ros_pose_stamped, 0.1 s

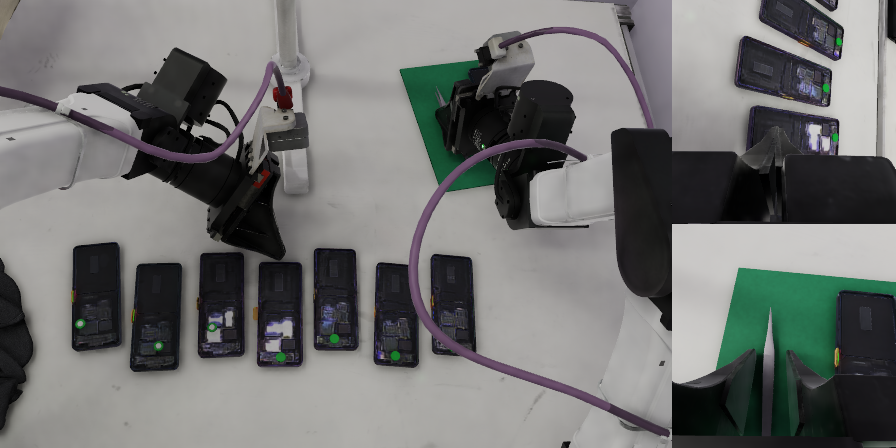R 521 -249 22, 89 28 -35, 30 -95 -1, 25. L 291 -9 60, -24 -84 -48, -83 -7 55, 0. Camera -2 4 722, 44 -11 -89, -2 -99 11
right_pose: {position: {x: 0.5213, y: -0.2492, z: 0.0215}, orientation: {x: -0.814, y: -0.120, z: -0.561, w: 0.091}}
right_gripper: {position: 0.0255}
left_pose: {position: {x: 0.2913, y: -0.0094, z: 0.0596}, orientation: {x: 0.717, y: -0.476, z: 0.152, w: 0.486}}
left_gripper: {position: 0.0000}

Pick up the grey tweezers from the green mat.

right_pose: {position: {x: 0.5223, y: -0.2464, z: 0.0166}, orientation: {x: -0.814, y: -0.129, z: -0.559, w: 0.092}}
right_gripper: {position: 0.0262}
left_pose: {position: {x: 0.2912, y: -0.0094, z: 0.0597}, orientation: {x: 0.717, y: -0.476, z: 0.152, w: 0.486}}
